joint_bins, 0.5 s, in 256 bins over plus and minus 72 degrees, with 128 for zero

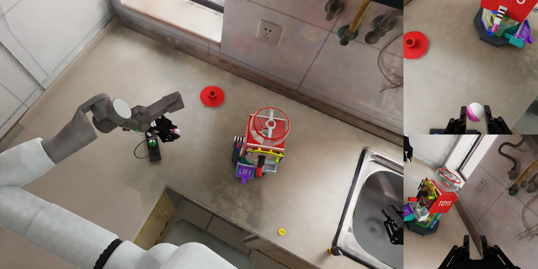R joints 125 105 -123 -97 59 -29 58, 411 -339 326, 56 83 -8, 71 -42 56, 16. L joints -27 98 24 -121 -75 50 -29, 390 285 192, 41 -41 -82, -70 -71 1, 27. Camera 99 26 1024, 36 19 -91, 47 -88 0

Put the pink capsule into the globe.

128 128 128 128 128 128 128 60 110 79 119 130 125 152 154 0
